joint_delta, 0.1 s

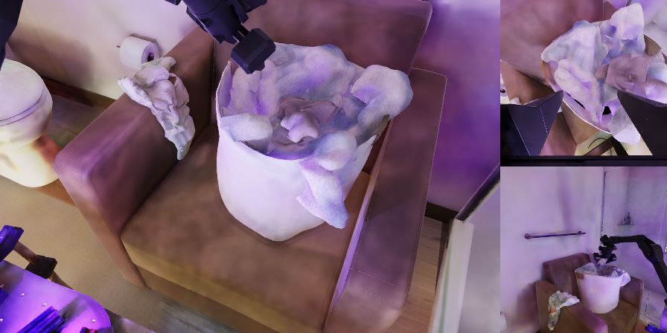R joints -21 125 114 -47 2 14, 513 -205 147, 49 -23 -84, -56 -82 -10, 85. Camera -29 -418 502, 61 23 -76, 35 -94 0

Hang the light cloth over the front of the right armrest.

R538509486514505613501
